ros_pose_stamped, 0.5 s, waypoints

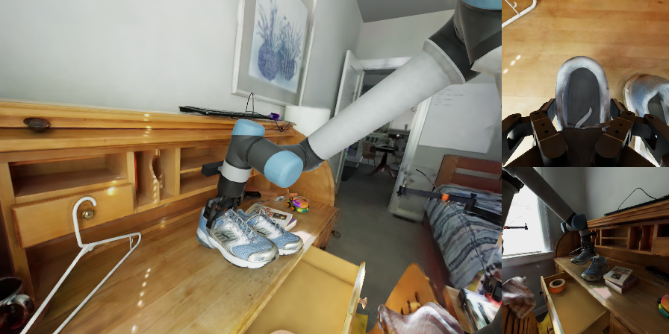R 625 56 263, 26 0 -97, 3 -100 0, 72. Camera 258 460 571, 55 -80 -24, -81 -58 10
pose: {position: {x: 0.6251, y: 0.0564, z: 0.2626}, orientation: {x: -0.991, y: -0.014, z: -0.130, w: 0.000}}
gripper: {position: 0.0719}

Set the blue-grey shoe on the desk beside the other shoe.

pose: {position: {x: 0.6251, y: 0.0564, z: 0.2305}, orientation: {x: -0.991, y: -0.014, z: -0.130, w: 0.000}}
gripper: {position: 0.0319}
